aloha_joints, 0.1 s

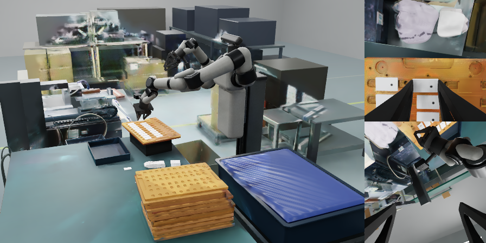R joints 47 69 126 -142 27 -41 -85, 278 -253 404, 76 3 -65, 31 86 40, 89. L joints -68 -8 -74 -67 47 51 -22, 445 -216 129, 10 -42 -90, -99 -15 -4, 33. Camera 923 1758 846, -33 -88 -34, -94 35 0
[-1.190, -0.146, -1.285, -1.168, 0.813, 0.888, -0.385, 0.37, 0.828, 1.211, 2.195, -2.475, 0.469, -0.709, -1.490, 0.99]

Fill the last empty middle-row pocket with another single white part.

[-1.187, -0.143, -1.287, -1.173, 0.806, 0.878, -0.376, 0.34, 0.828, 1.211, 2.195, -2.475, 0.469, -0.709, -1.490, 0.99]
